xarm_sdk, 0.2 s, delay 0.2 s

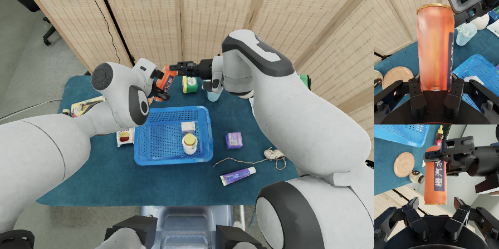R 684 97 291, 11 95 -30, -39 32 86, 76. L 623 159 224, 43 -24 -87, -48 -88 1, 52. Camera 244 1 858, 36 5 -93, 10 -99 -1
right.set_servo_cartesian([684.0, 97.1, 291.4, 109.3, 24.1, -178.3])
right.set_gripper_position(759)
left.set_servo_cartesian([623.4, 159.0, 224.2, 179.5, -29.7, -28.5])
left.set_gripper_position(518)

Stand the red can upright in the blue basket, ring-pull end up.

right.set_servo_cartesian([688.6, 119.9, 284.0, 109.2, 23.9, -178.5])
right.set_gripper_position(764)
left.set_servo_cartesian([623.5, 159.0, 224.3, 179.6, -29.8, -28.5])
left.set_gripper_position(521)
